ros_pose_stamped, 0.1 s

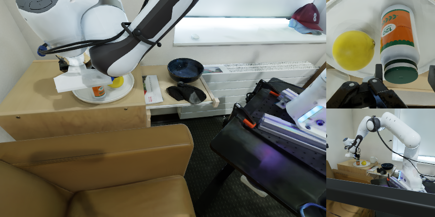R 619 468 153, 50 -27 -82, 48 88 0, 58. Camera 103 629 498, 47 -50 -72, -69 -72 5
pose: {position: {x: 0.6187, y: 0.4676, z: 0.1530}, orientation: {x: 0.236, y: 0.925, z: -0.074, w: 0.288}}
gripper: {position: 0.0580}

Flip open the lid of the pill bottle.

pose: {position: {x: 0.6185, y: 0.4630, z: 0.1608}, orientation: {x: 0.237, y: 0.924, z: -0.075, w: 0.291}}
gripper: {position: 0.0585}
